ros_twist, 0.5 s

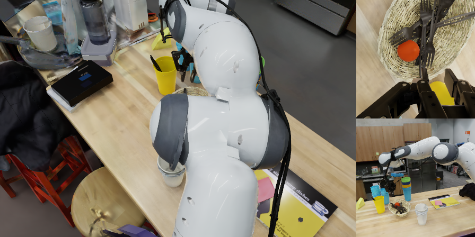R 487 -480 135, 0 28 -96, 56 80 23, 29. Camera -12 23 813, 46 -42 -78, -69 -73 -1

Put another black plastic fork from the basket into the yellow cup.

twist: {linear: {x: -0.002, y: -0.001, z: -0.001}, angular: {x: 0.00, y: 0.00, z: 0.00}}
gripper: {position: 0.029}
